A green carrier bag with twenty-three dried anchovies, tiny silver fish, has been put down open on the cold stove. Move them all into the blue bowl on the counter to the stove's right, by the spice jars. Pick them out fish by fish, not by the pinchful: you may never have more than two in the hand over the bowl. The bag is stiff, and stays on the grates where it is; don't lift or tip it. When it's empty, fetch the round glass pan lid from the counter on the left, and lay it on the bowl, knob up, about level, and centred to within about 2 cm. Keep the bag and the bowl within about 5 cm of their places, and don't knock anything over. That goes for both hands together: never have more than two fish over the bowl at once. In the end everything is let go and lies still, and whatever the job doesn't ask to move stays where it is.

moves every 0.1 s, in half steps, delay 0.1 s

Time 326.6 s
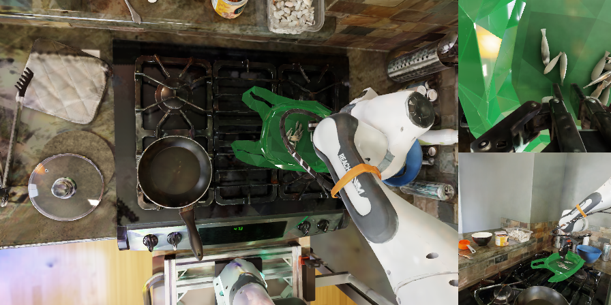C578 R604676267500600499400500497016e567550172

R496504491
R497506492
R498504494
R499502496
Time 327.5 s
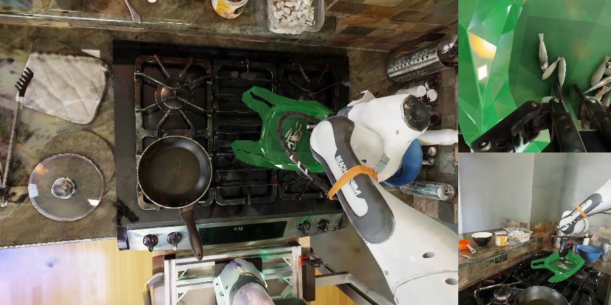C578 R603678266500600500400500498016e567550172

R499500474
R501500473
R499500477
R499500481
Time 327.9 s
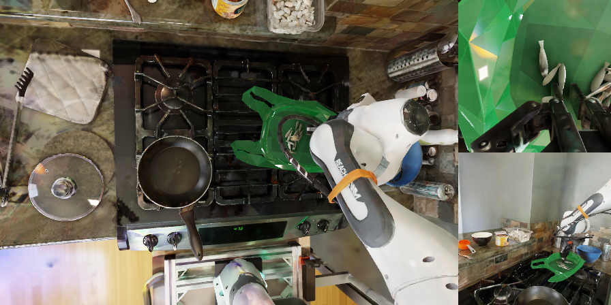C578 R603678265500600500400500499016e566549171

R500500486
R499500488
R499500488
R501500490
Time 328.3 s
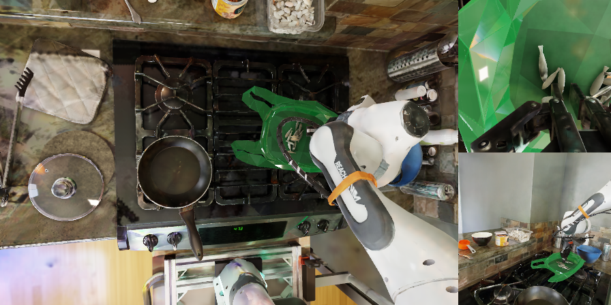C578 R603678264500600500400500499016e566549170

R500500493
R501500494
hold
hold
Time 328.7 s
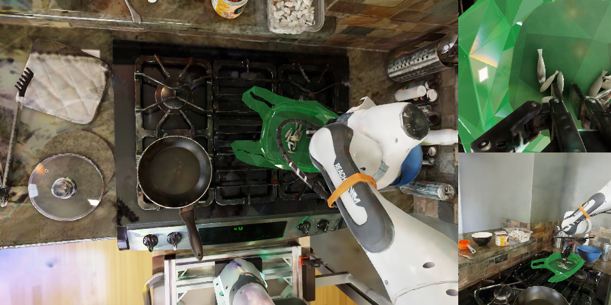C578 R603678263500600499400500499016e566548170

hold
hold
hold
hold
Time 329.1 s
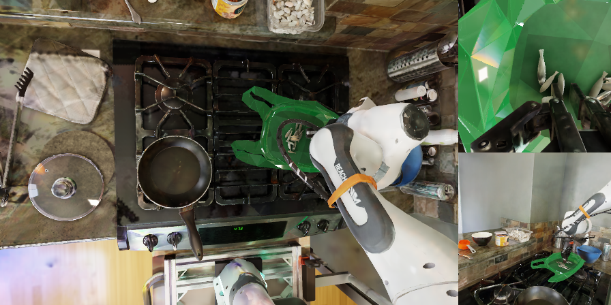C578 R604678262500600499400500498016e566548169

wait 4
R498500504500500500484
R498500504500500500484
R499500503500500500487
R499500503500500500495
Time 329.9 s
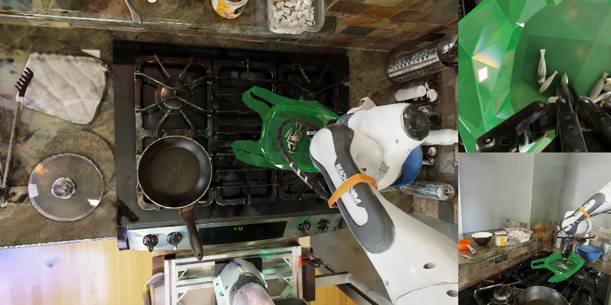C578 R604678262500600499400500498005e566548169

R499500503500500500495
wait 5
R501490502
R501480502
R499456503
R501434502
R503406498
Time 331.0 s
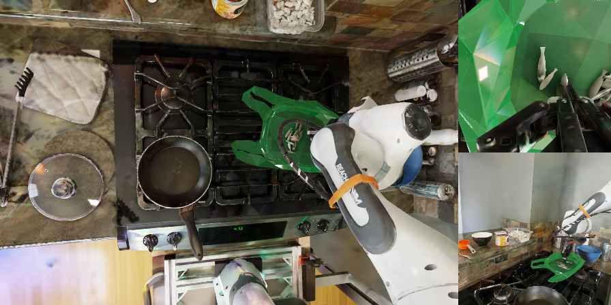C578 R604676263500600500400500498004e565548169

R508388494
R516386492
R523392487
R518426488
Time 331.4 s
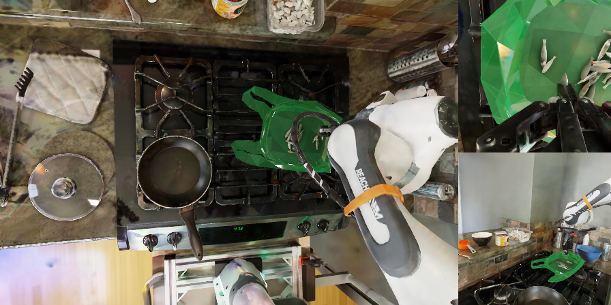C578 R605662263501600500400501498004e563545163

R511458491
R503484493
R498494497
R499496498
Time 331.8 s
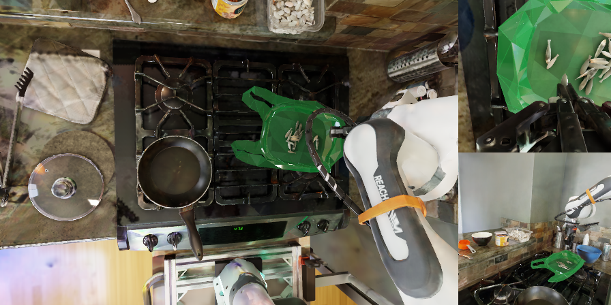C578 R607655262501600500400501498004e562544160

R498496501
R499496503
R498498504
R498500504
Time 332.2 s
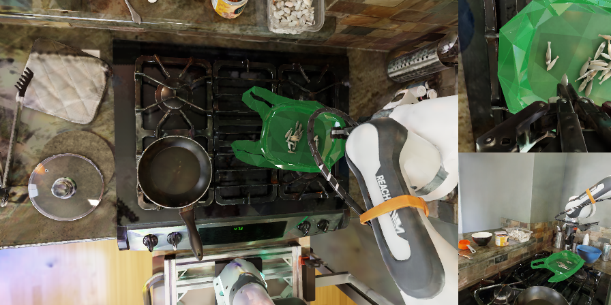C578 R608655261500600499400500498004e562544160

R497500502
hold
hold
hold
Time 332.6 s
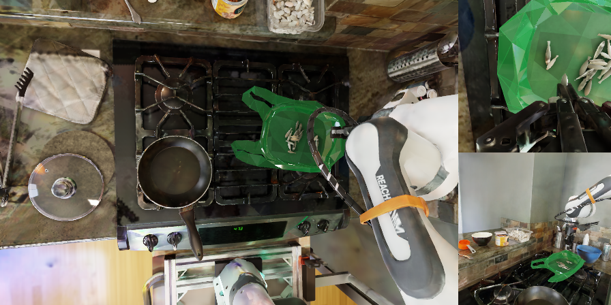C578 R607654262500600499400500498004e562544160

hold
R513500498501504502496
R527498494501508502496
R554496488501510502496
R575494483500512500496
R590494480500512500496
R596496479498512501496
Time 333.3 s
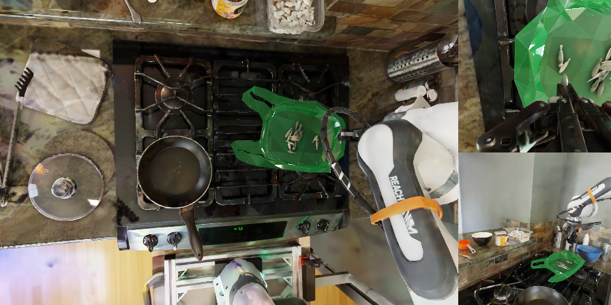C578 R615653259500600500400500503004e563544160

R598500480498512501496
R597502483499510503496
R595504484501510502496
R597504483501510502496
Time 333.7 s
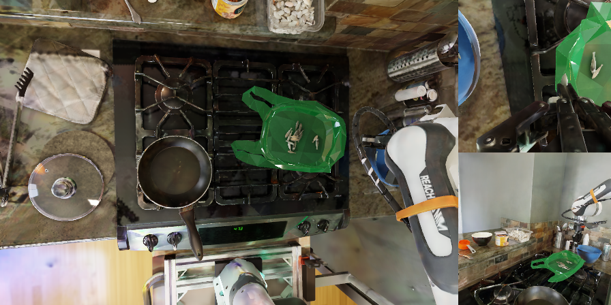C578 R629652255500600500400500509004e567545161

R597504483500510500496
R597504483498510501496
R598504485498512501496
R598506485499512503496
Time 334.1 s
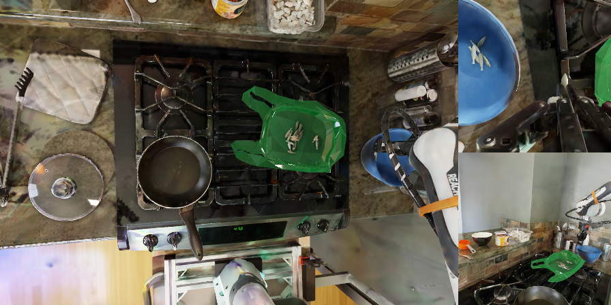C578 R643652251500600500401500515004e571547163

R599508487501512502496
R601510485501510502496
R598520485500510500496
R598528485498510501496
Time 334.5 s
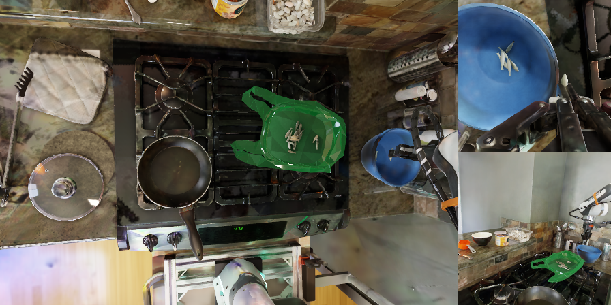C578 R657652248500600500402500521004e576550166

R589546486498510501496
R584560489499512503496
R570578494501510502496
R561588498503508501496
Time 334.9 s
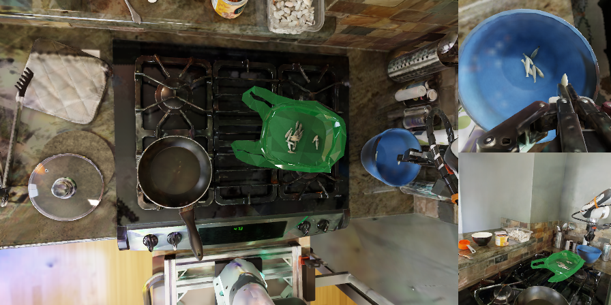C578 R669658244499600499403500526004e582554171

R547598502
R535596505
R526572507
R520562508
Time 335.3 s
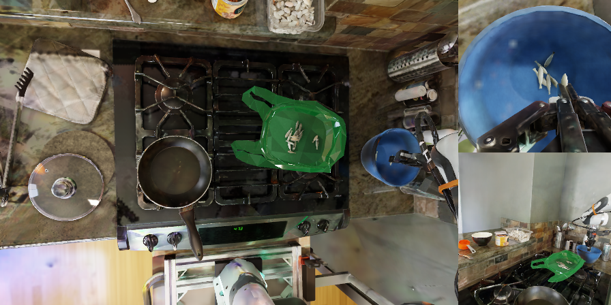C578 R674671243498600498404499528004e588559175

R516554509
R514548507
R512546507
R511538505
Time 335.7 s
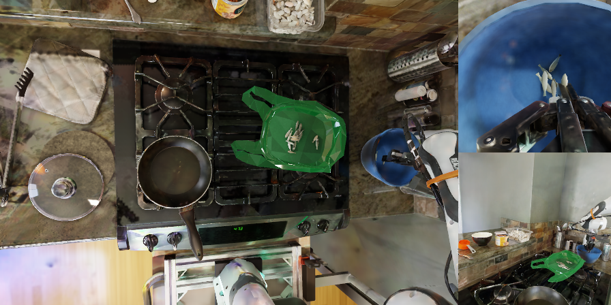C578 R675678243498600498404499528004e590562178

R509532506
R508528504
R508528504
R508528504
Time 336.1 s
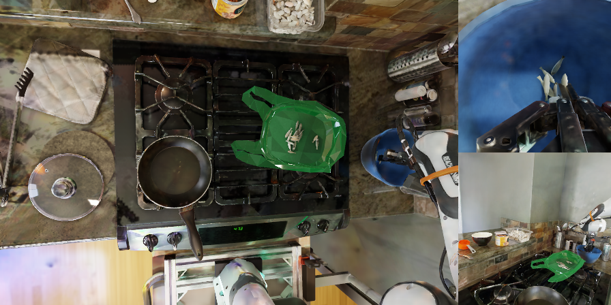C578 R675682244498600498404499528004e591563179

R507530503
R507528503
R507522503
R507516503
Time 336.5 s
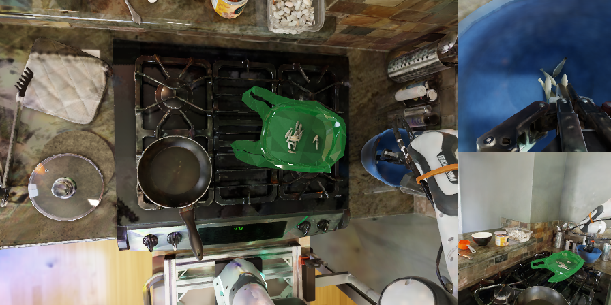C578 R675685244498600498404499528004e592565180

R507512503505500497516
R507508503505500497516
R503508501503500498515
R501506497502500499506
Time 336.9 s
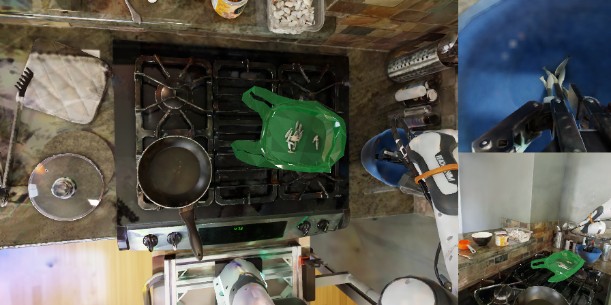C578 R676686244499600499404500528017e592565180

R499504498
hold
hold
hold
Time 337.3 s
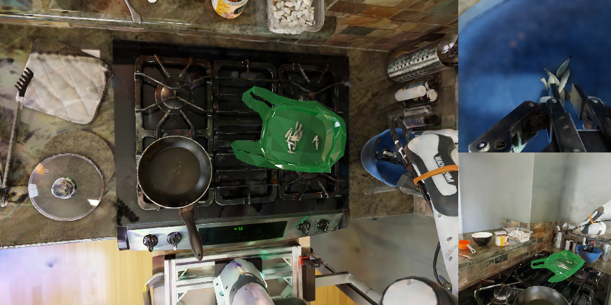C578 R676687244500600500404500529020e593565179

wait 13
R499484498
R499468498
R499428498
R496394498
R486368497498506504500
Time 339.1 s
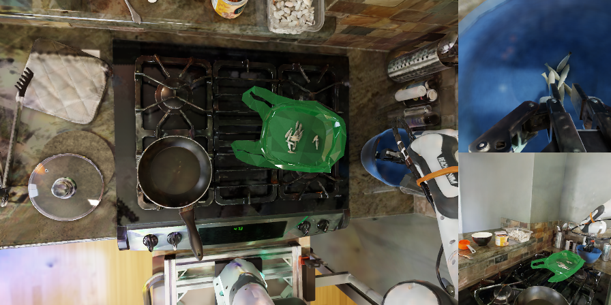C578 R676683245501600500404501528020e592563178

R478356500498510504500
R463372503498514504500
R451394506497514502500
R435422510497514502500
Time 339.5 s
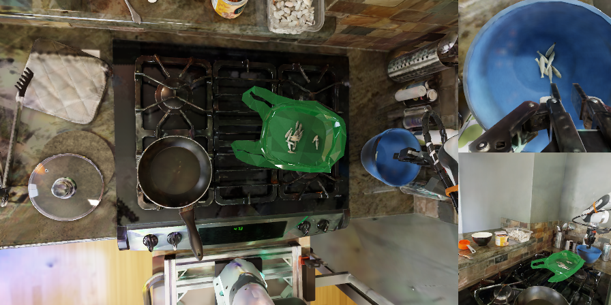C578 R674663245500600501405500530020e586557173

R422444513497514502500
R408466513497516502500
R401478511497516502500
R396488510497516502500
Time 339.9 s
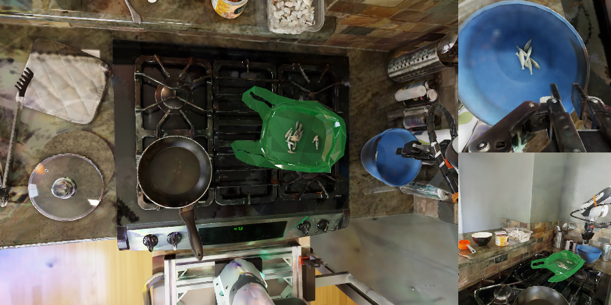C578 R664654249501600501407500536020e580552169

R394494511497514502500
R394498511498514501500
R398500513498516501500
R399500515500516500500
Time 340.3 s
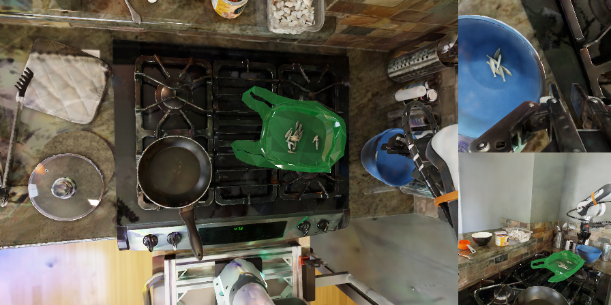C578 R649653252499600499409499541020e574549166

R402500515500516500500
R403500517502514499500
R406500517501514497500
R406504517501516497500
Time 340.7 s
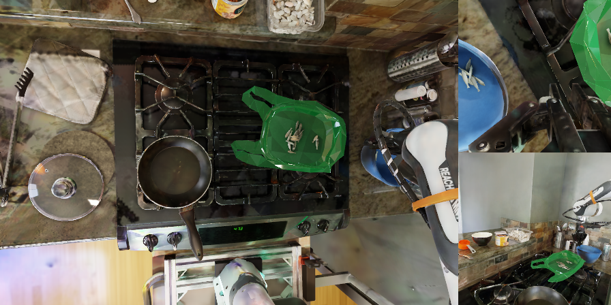C578 R634653255499600499411499547020e569547164

R406508517501516497500
R435508510502512499500
R441512508502512499500
R450514507502512499500
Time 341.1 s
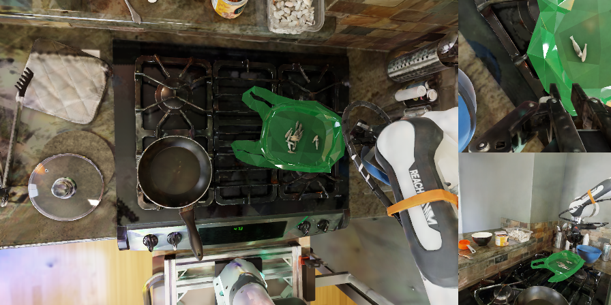C578 R621654258499600499414500551020e566545162

R451516509502510499500
R462512508502508499500
R468512507502506499500
R474512505502506499500
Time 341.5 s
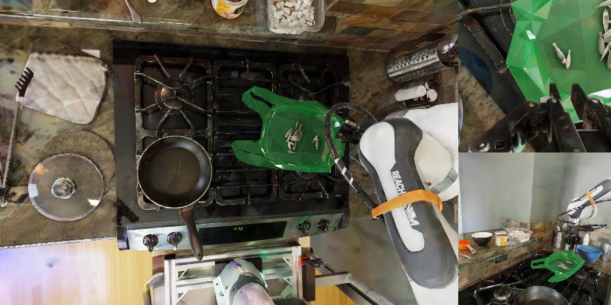C578 R615657260499600499416500554020e564545161

R476512504502506499500
R477512506502506499500
R479512504
R480510506
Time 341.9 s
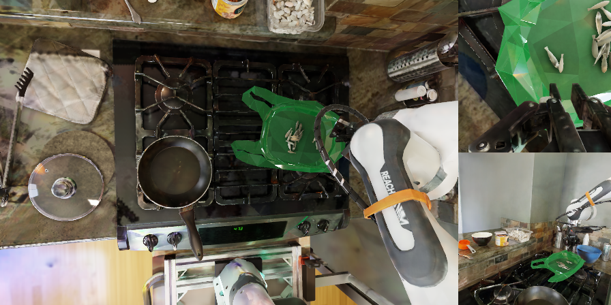C578 R612659260499600499416500554020e564545162

R482510505
R482510505
R486506504
R491504504
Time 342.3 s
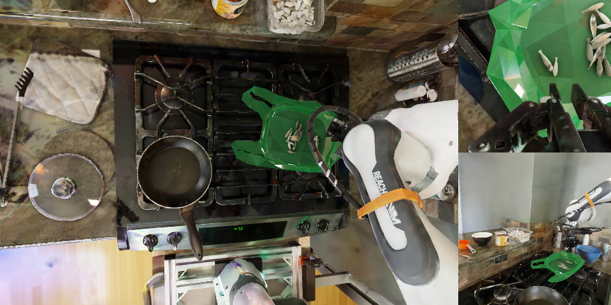C578 R609660261499600500416499555020e563545162

R495502503
R498500504
hold
hold
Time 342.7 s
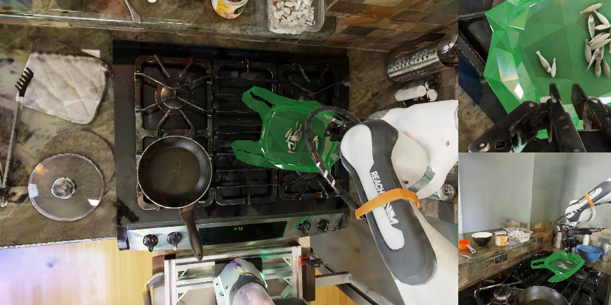C578 R609661261499600500417499555020e563545162

hold
hold
hold
hold
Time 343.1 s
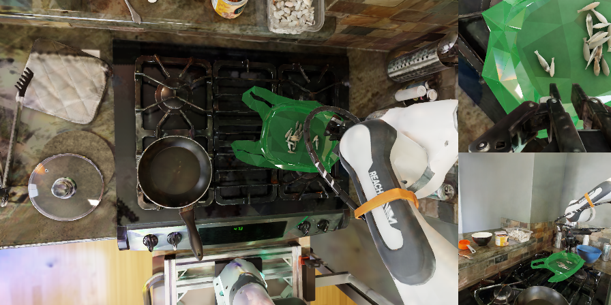C578 R608661261499600500417500556020e563545162

hold
R492504488
R486508478
R474522465500502500500
R466532453
R468550456
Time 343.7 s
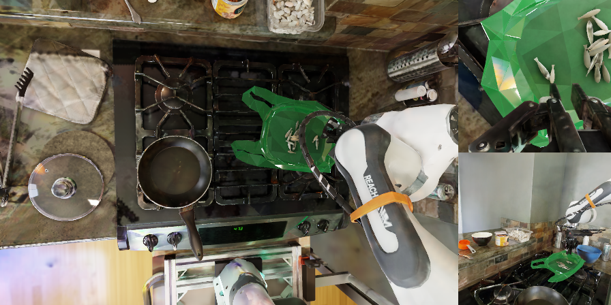C578 R606663259499600500417500556020e563544161

R477562465
R486550478
R495532489
R499518498
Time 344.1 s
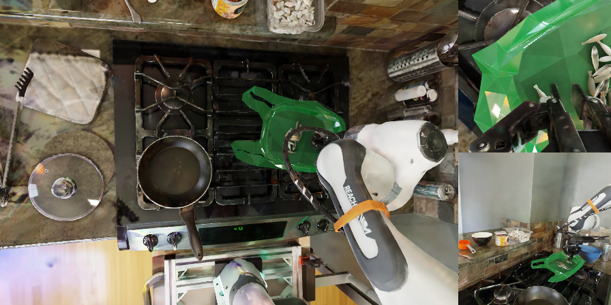C578 R603670253500600500418500557020e562544159

R502524503
R502536506
R502534506
R502528506
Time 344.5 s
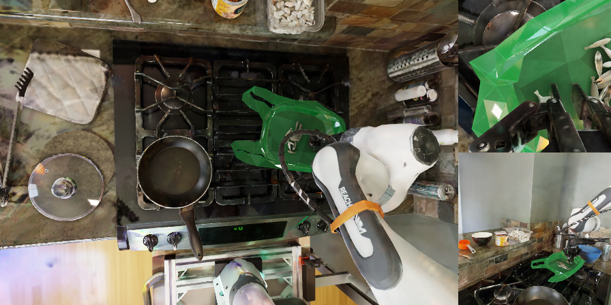C578 R602673253500600500418500557020e562544160

R502518506
R503510508
R503506508
R502506506
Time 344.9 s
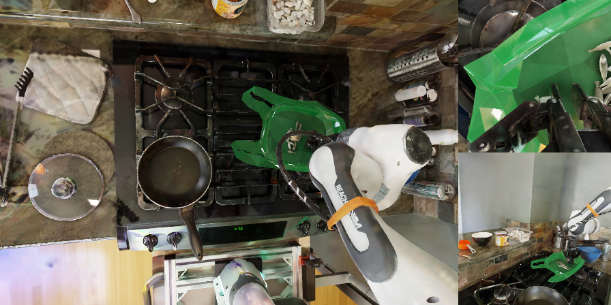C578 R602676253500600500418500557020e563545162

R502506506
R502508506
R502508506
R502506506
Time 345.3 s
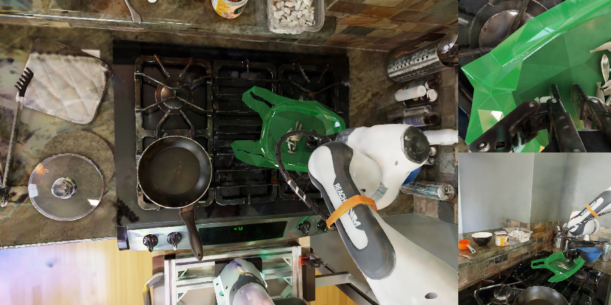C578 R602677253500600500418500557020e563545162

R502504506
R504502509
R507500514
R511500519
